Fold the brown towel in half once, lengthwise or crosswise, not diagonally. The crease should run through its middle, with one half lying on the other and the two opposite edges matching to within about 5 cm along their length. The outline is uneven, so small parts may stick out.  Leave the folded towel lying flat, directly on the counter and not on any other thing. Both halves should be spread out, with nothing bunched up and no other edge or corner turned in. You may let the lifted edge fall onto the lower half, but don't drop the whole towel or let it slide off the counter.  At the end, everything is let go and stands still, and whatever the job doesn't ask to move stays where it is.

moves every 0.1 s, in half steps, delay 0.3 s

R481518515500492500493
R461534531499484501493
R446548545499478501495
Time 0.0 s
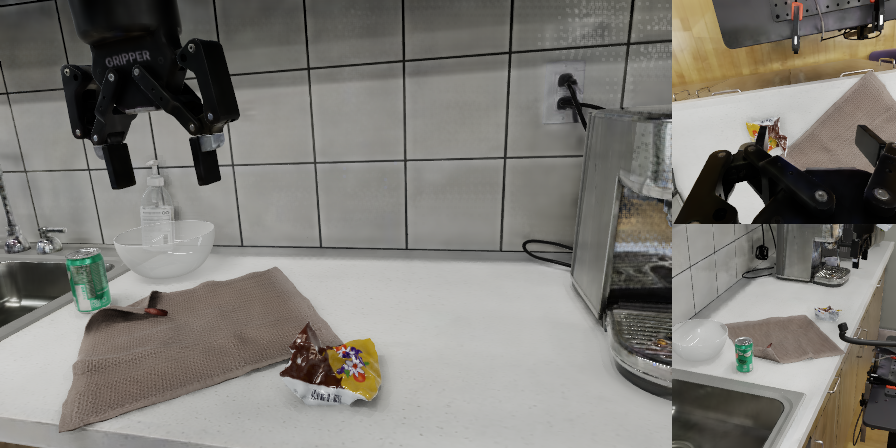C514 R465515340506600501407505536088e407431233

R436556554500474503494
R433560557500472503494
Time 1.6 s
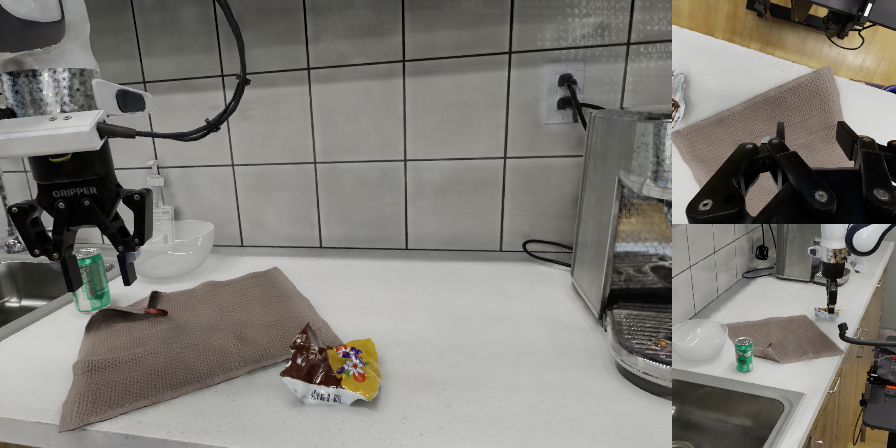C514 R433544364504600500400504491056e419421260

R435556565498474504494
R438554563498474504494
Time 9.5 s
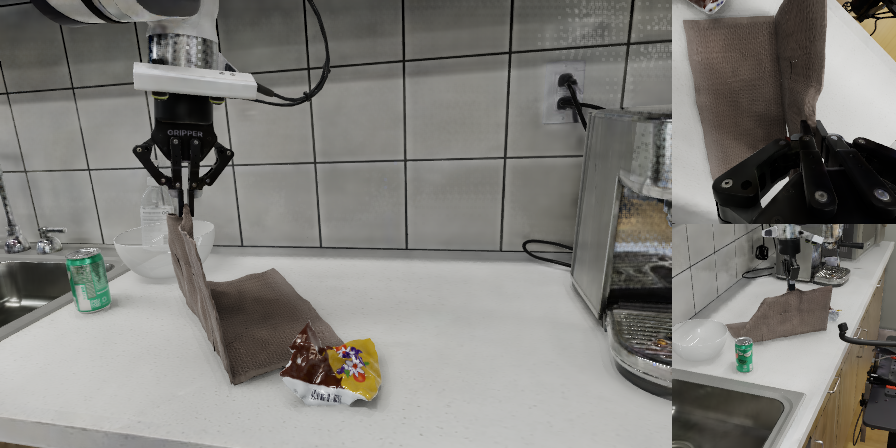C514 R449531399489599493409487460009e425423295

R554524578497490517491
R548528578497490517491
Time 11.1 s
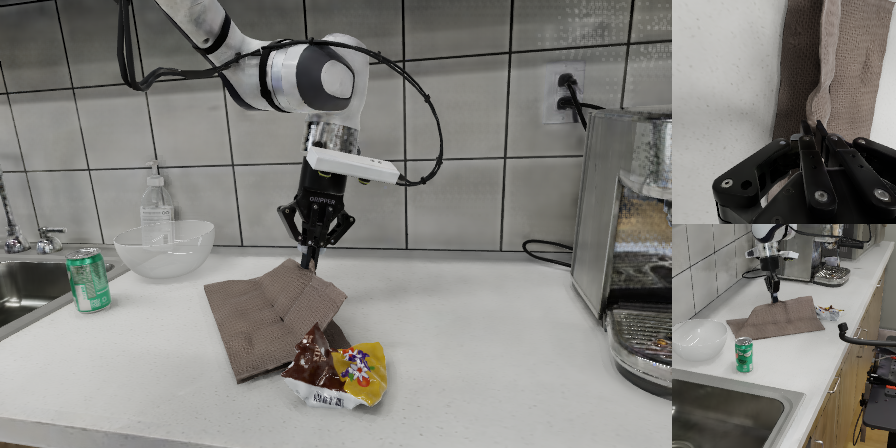C514 R487561418478596484413473459009e444451333

R467526538504494516491
R469522537504494516491
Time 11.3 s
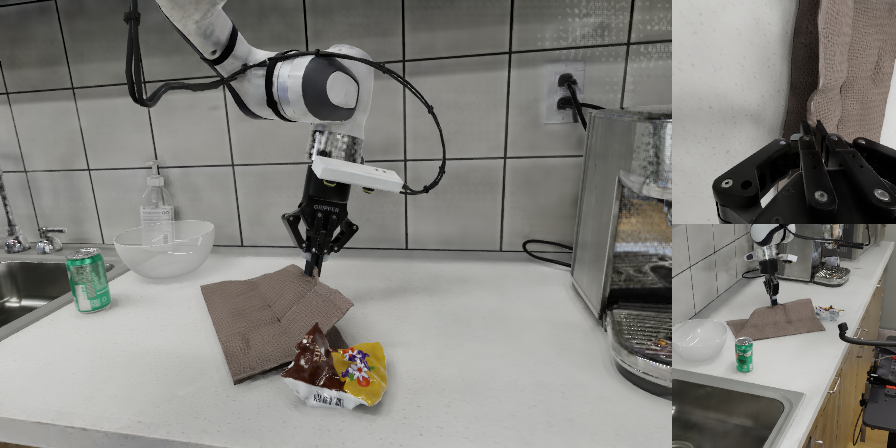C514 R488564418477596483413472459009e445454334

R469518537505494517491
R469518537506494516491
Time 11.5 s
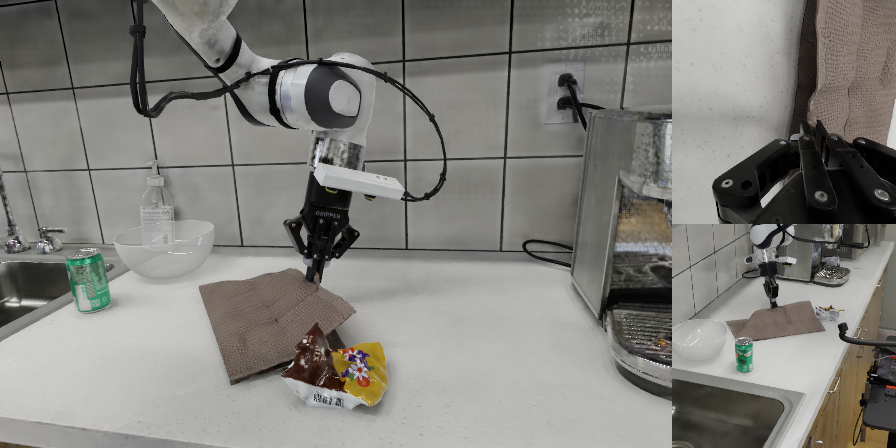C514 R488567419477596483414471459009e446456336

R468516536506494516491
R468516536505494514491
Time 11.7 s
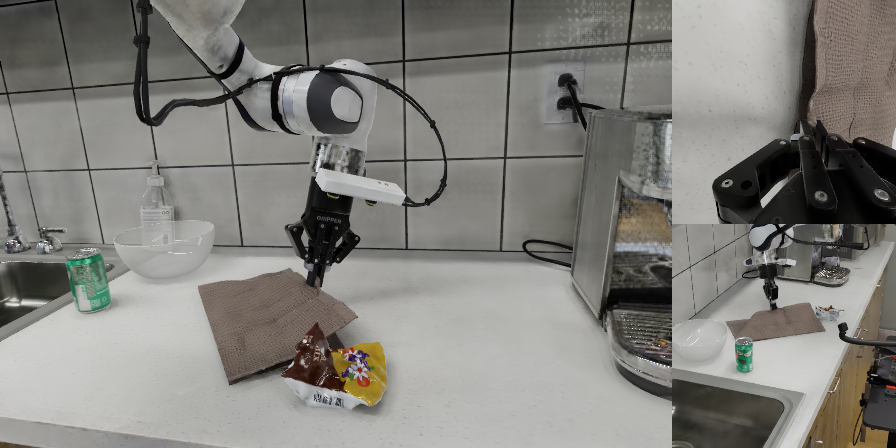C514 R488569419476595482414470459009e447458336

R468510536505494514491
R466504537507494513491
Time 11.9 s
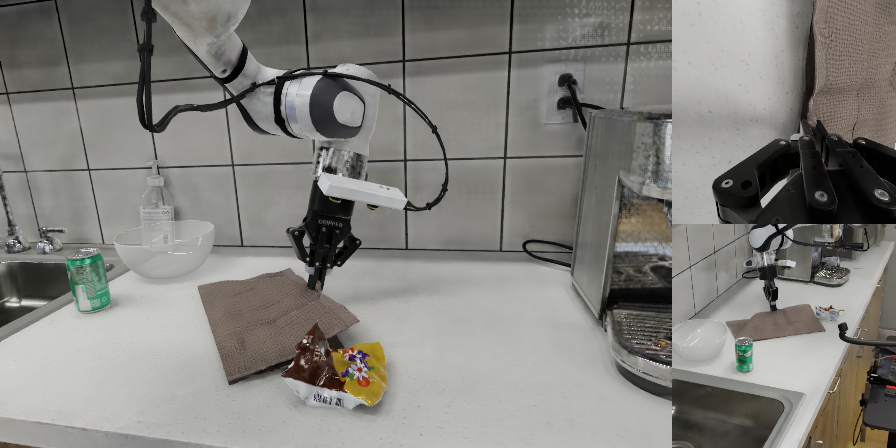C514 R488570419475595482414470459009e447459337

R466500534507494513491
R466498534507496513491
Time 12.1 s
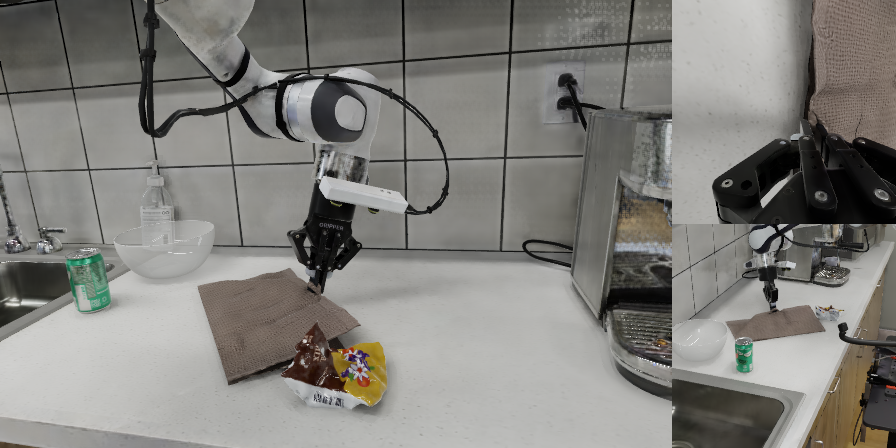C514 R488572419475595482414469459009e448459337

R466496534507496513491
R466496534507496513491
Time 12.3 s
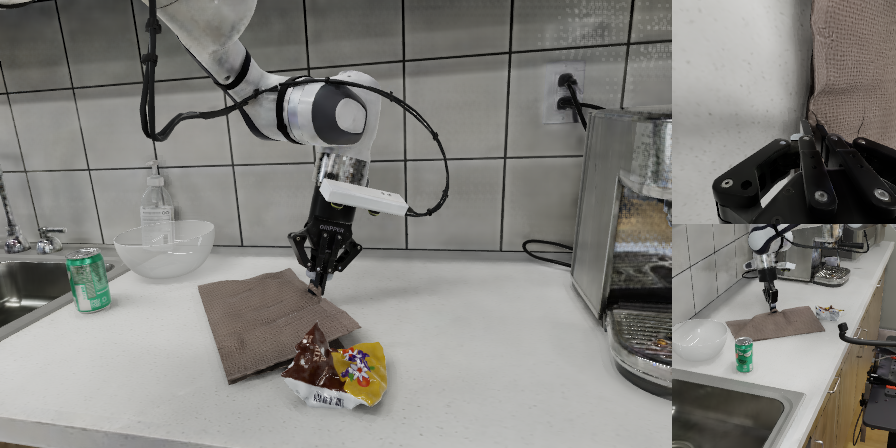C514 R488572419475595481414469459009e448460338

R472498529504496510491
R482500519503496506491
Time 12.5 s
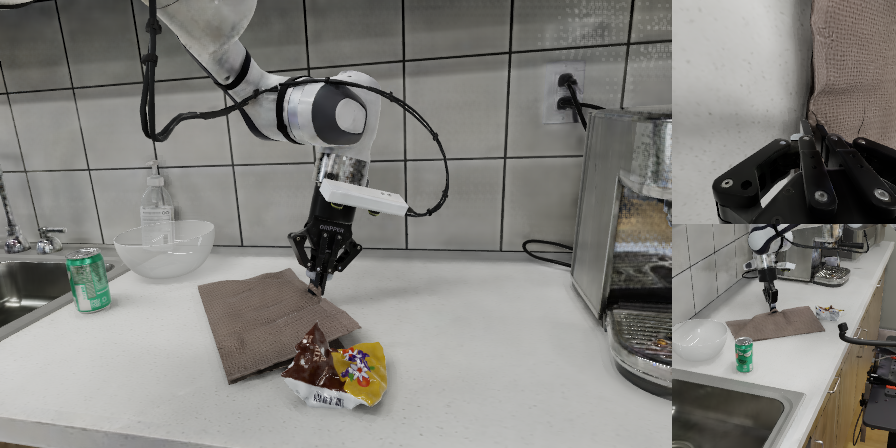C514 R488572420474595482415469459009e448460338

R493500510
hold
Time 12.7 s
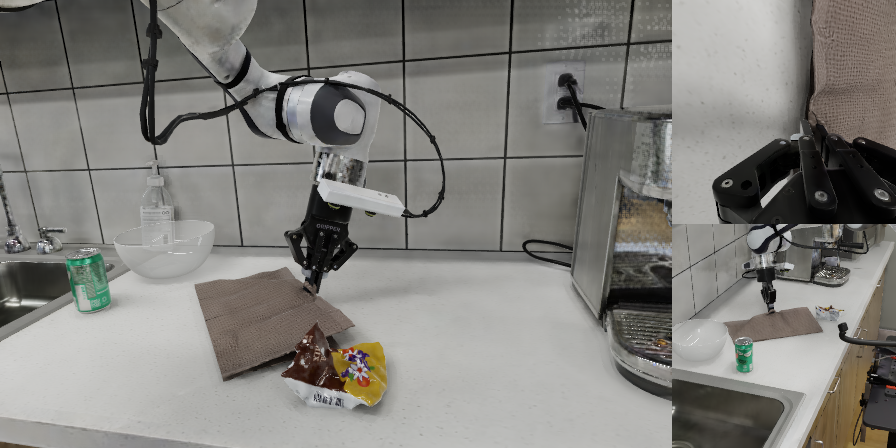C514 R485572422471594483416467457009e448461338

hold
hold
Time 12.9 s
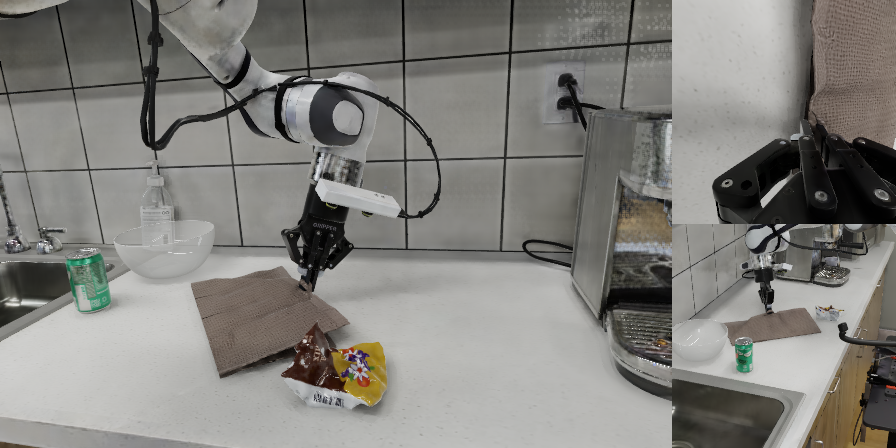C514 R484572423470594483417466456009e448462339

hold
hold
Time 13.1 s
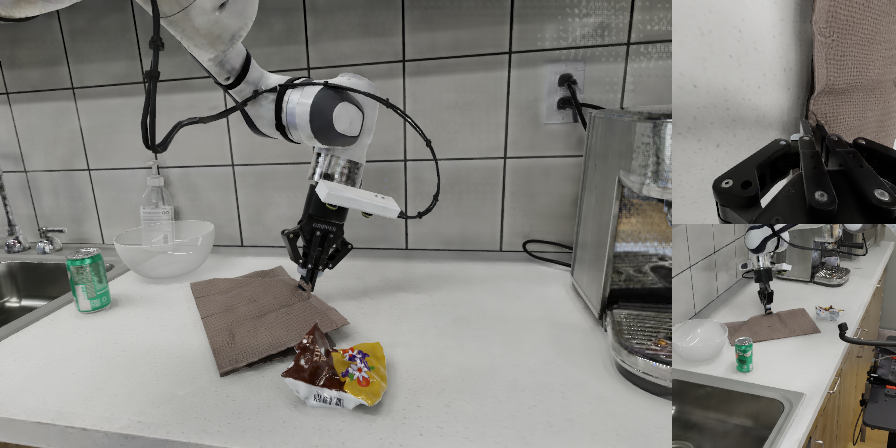C514 R484572424470594483417466456009e448463339

hold
R500500497500500500528
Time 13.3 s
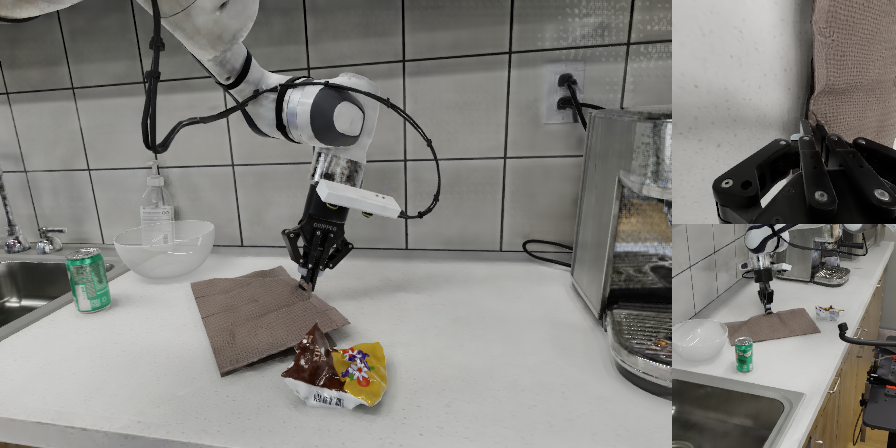C514 R484572424470594483417466456009e448463339

R500500497500500500528
R500500497500500500527
R500500497500500500519
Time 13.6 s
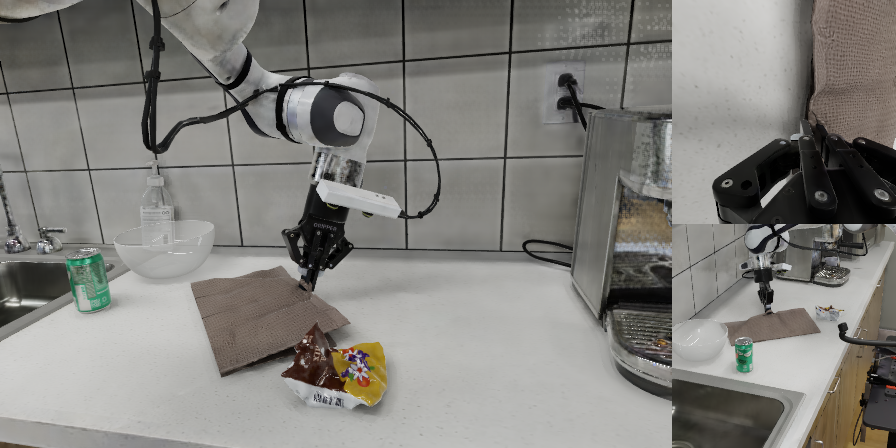C514 R484572424470594483417466456010e448463339

R500500497500500500511
hold
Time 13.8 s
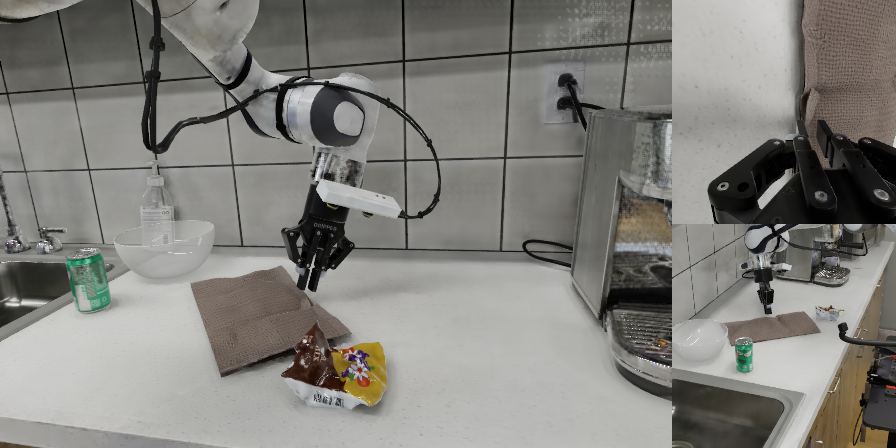C514 R484572424470594484417466456026e448463339

hold
hold
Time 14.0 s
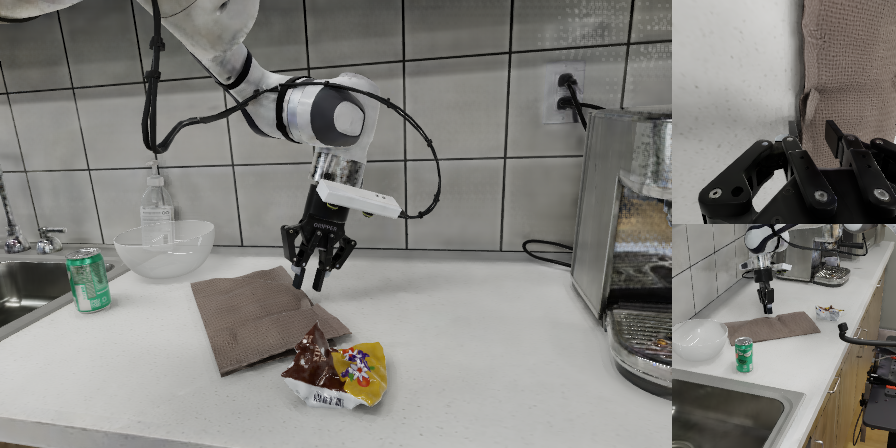C514 R484572424470594484417466456036e448463339

hold
hold
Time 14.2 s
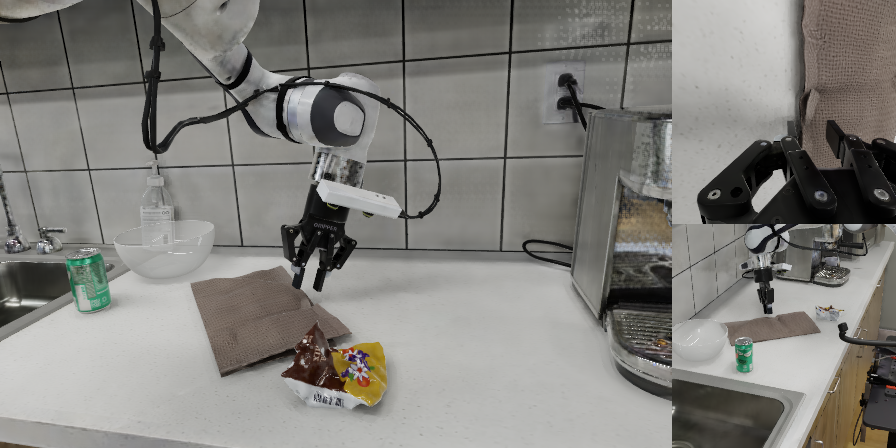C514 R484572424470594484417466456037e449463339

hold
hold
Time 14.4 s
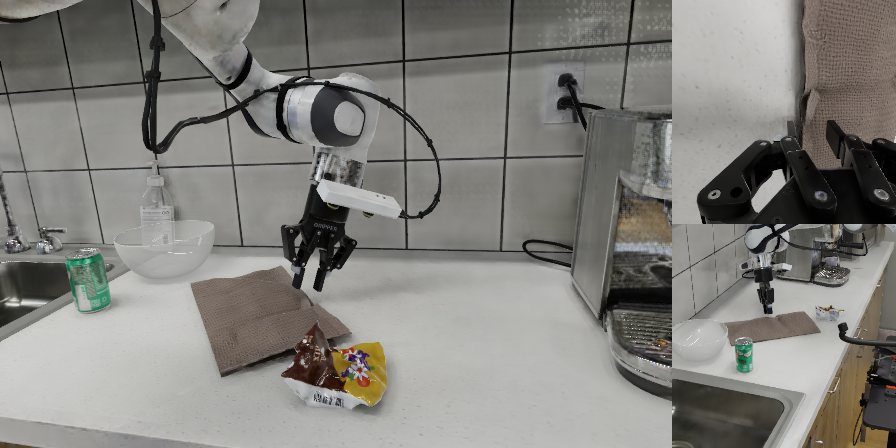C514 R484572424470594484417466456037e449463339

hold
R494460497506500486525
R493420495515500472525
R489382494521500458540
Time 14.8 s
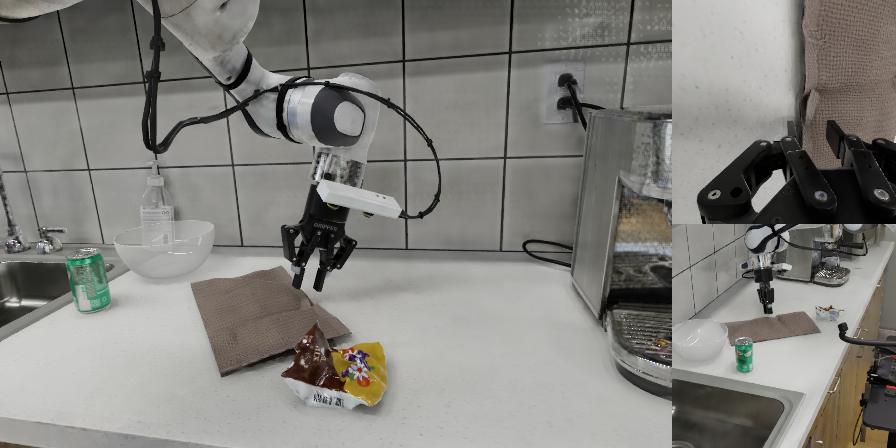C514 R484572424470594483417466456037e448463339

R485358484523500449540
R481390477517502460532
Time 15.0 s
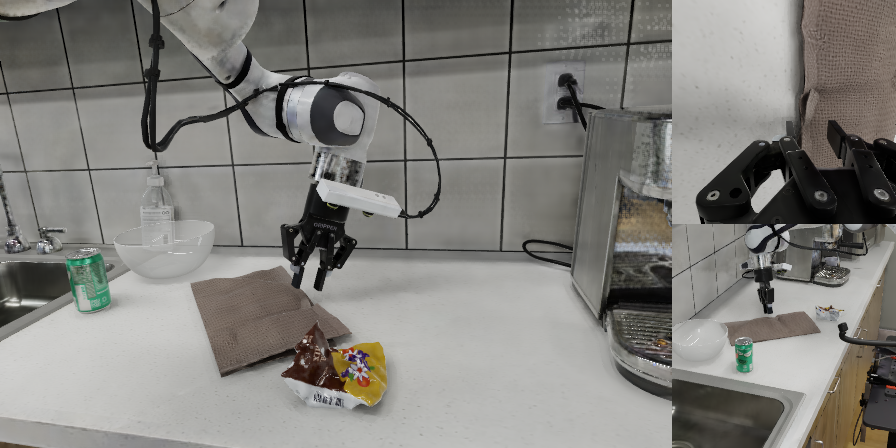C514 R485570425472595486416469455048e447459337

R484434471509504475523
R495476472505504485515
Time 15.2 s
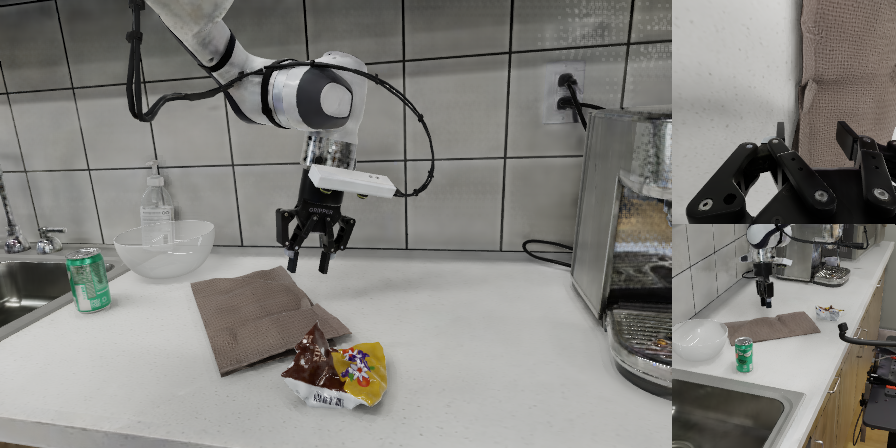C514 R485560426483598492414481452065e442451333

R511502482502506487506
R516510491500506489500
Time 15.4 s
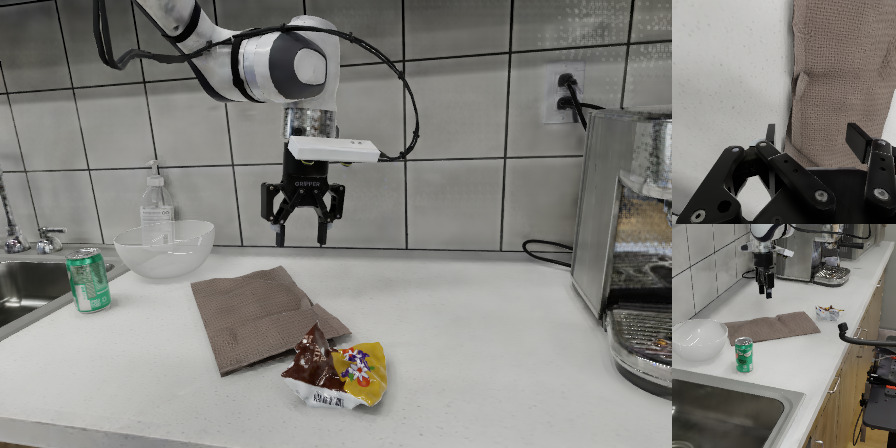C514 R482553426488599495414487451077e439445329

R513506499500504489500
R506498503500502492500
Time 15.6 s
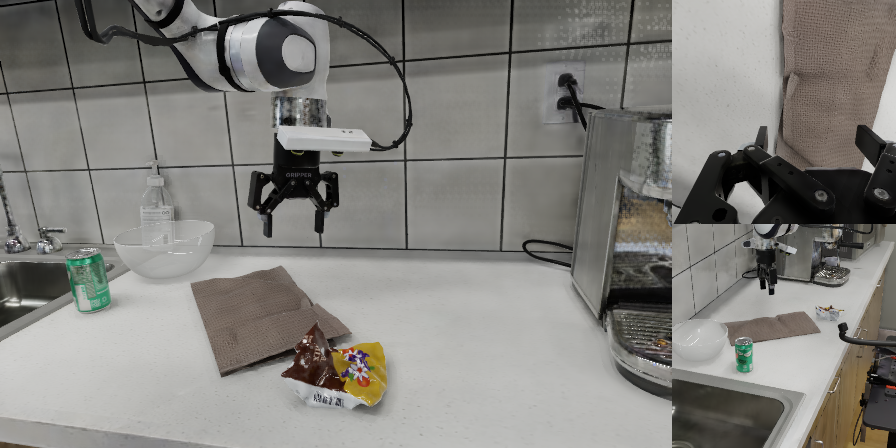C514 R481551423489599496413489452088e437442326

R503494506
R501492504
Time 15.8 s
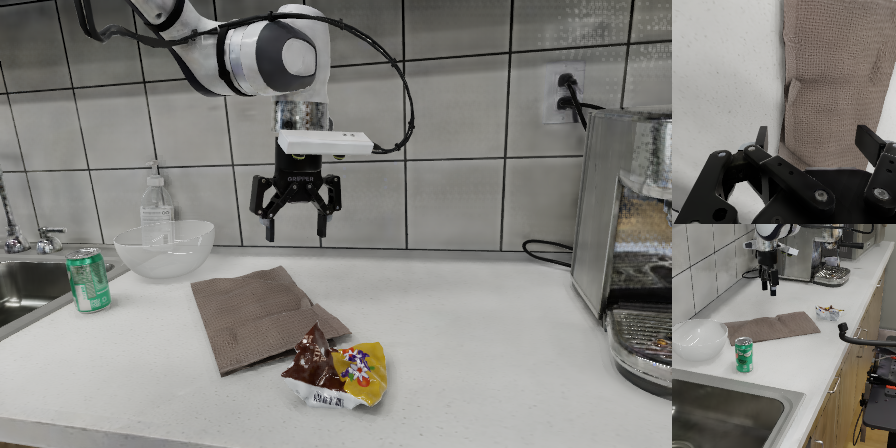C514 R482553422491599496413490452088e437441326

R501494501
R503496500
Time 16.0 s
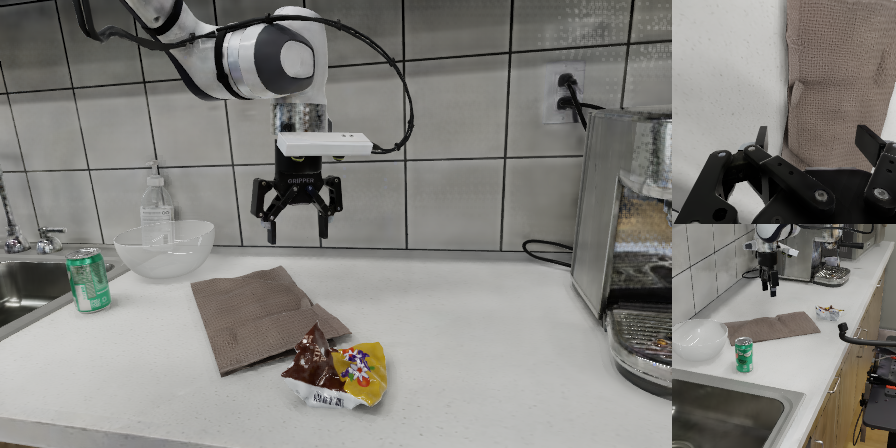C514 R482553422493600496412492453088e436441326

hold
hold
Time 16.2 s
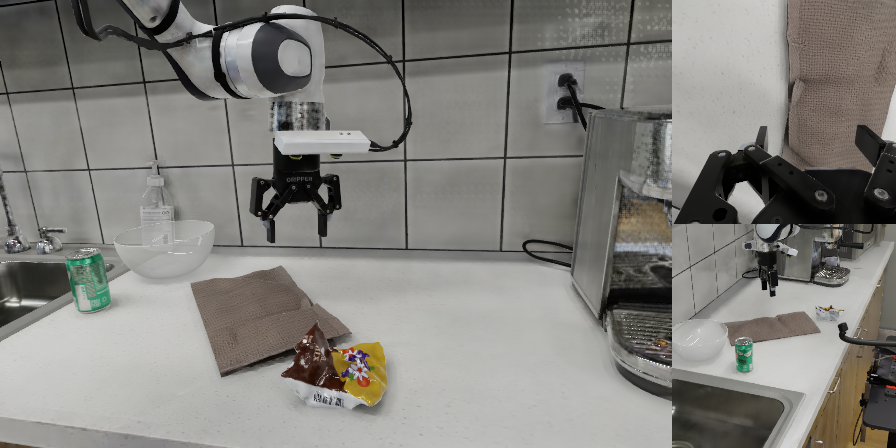C514 R482552423494600496412493453088e436441326

hold
hold
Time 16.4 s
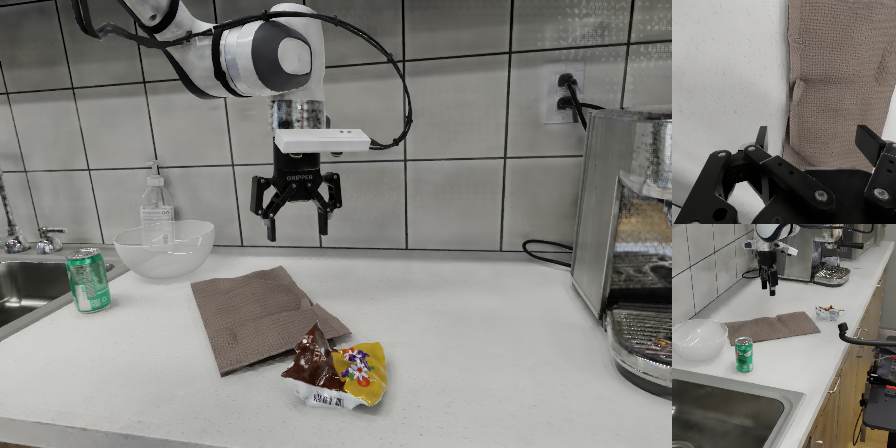C514 R483552423494600496412493453088e436441326

hold
hold
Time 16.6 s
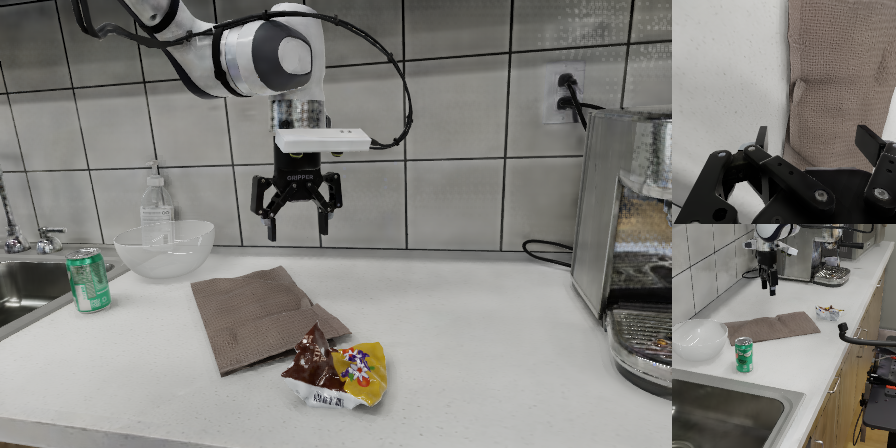C514 R483552423494600496412493453088e436441326

hold
hold
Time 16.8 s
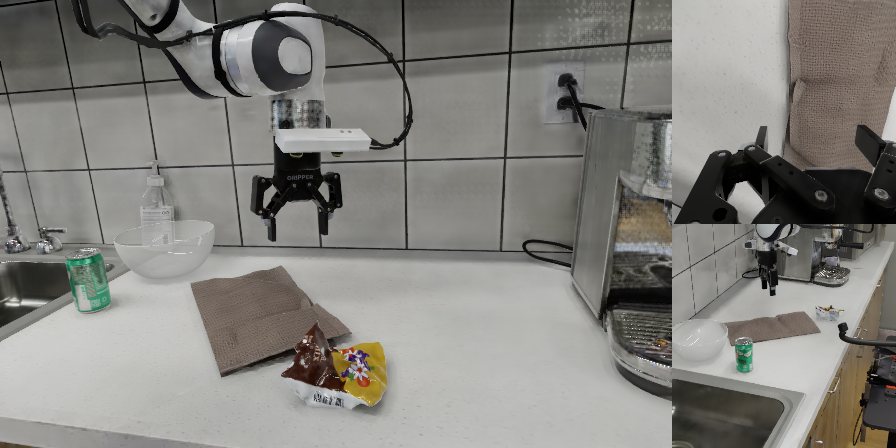C514 R483552423494600496412493453088e436441326

hold
hold
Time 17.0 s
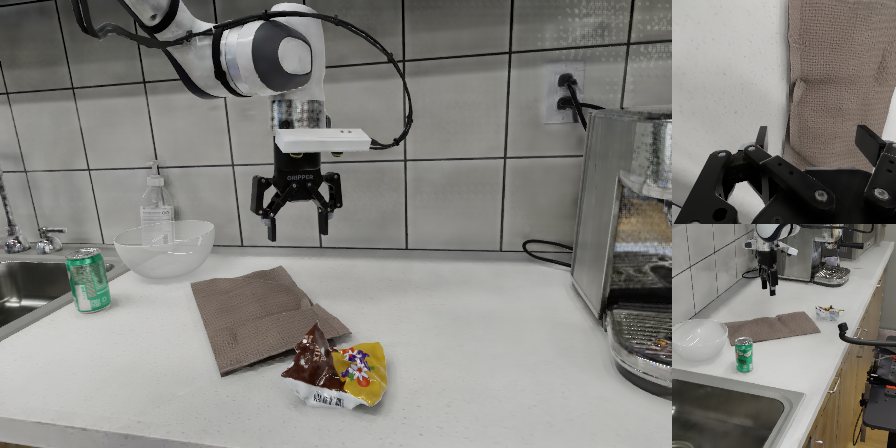C514 R483552423494600496412493453088e436441326

hold
hold
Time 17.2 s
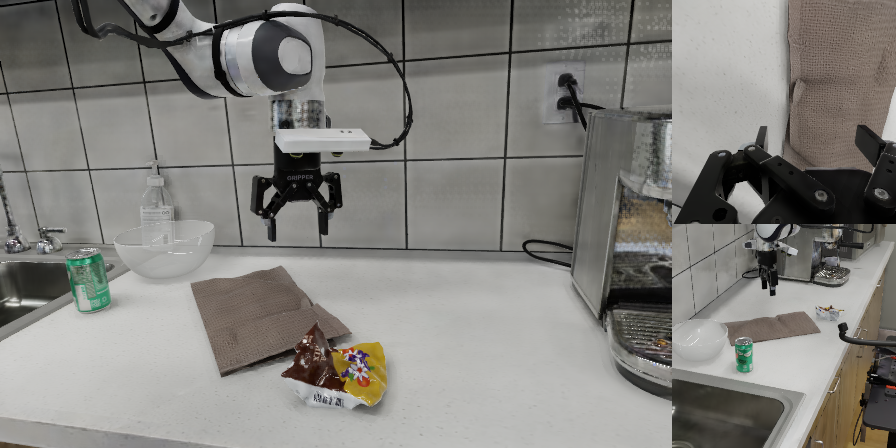C514 R483552423494600496412493453088e436441326

hold
hold
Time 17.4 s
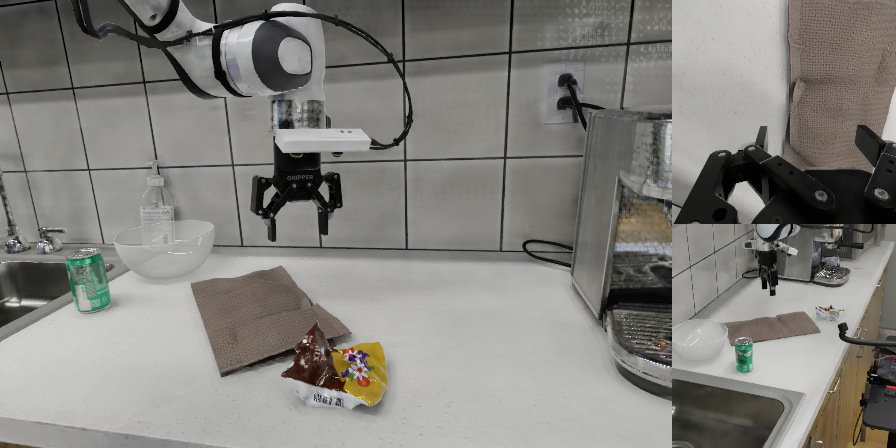C514 R483552423494600496412493453088e436441326

done
